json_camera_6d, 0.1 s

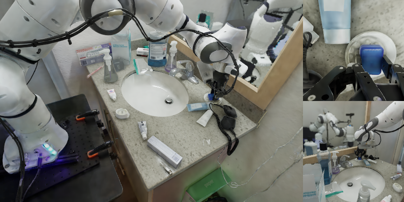R 311 -26 820, 3 69 72, -4 -72 69, 37. Camera 570, 3 -72 -69
{"arm": {"position": [0.311, -0.026, 0.820], "rotation": [-0.999, 0.049, -0.003, -0.037, -0.719, 0.694], "gripper": 0.037}}

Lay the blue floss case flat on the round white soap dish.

{"arm": {"position": [0.312, -0.027, 0.819], "rotation": [-0.999, 0.052, -0.002, -0.039, -0.713, 0.700], "gripper": 0.000}}
